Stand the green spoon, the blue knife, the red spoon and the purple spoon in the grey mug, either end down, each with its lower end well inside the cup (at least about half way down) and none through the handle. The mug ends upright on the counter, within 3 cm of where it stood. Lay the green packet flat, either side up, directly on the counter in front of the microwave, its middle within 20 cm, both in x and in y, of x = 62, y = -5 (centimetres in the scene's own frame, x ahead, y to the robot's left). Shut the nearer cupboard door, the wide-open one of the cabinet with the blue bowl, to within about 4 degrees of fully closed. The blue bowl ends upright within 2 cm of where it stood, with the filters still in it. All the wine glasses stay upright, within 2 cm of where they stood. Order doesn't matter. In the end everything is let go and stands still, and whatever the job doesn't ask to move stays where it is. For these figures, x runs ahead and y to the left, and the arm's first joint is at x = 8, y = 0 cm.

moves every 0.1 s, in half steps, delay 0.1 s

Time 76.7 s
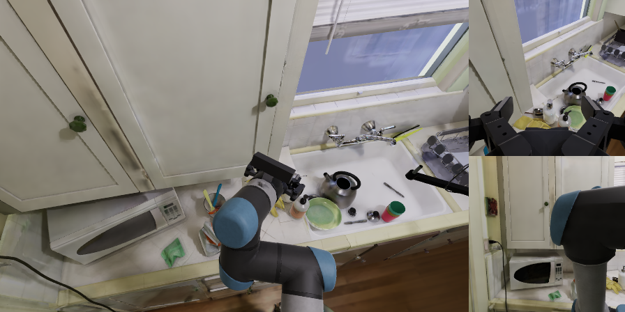C555 R532646341544553572585500448085

done
